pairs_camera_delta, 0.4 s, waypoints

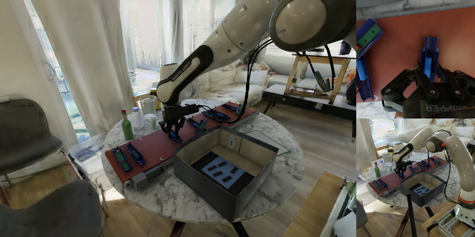R -25 83 818, 3 88 47, -86 26 -43, 37. Camera 510, -3 -89 -46

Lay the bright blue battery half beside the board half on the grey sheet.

position x=+12 y=-56 z=-30 rotation rx=-0.1 ry=-0.4 rz=+0.1 grip=-37
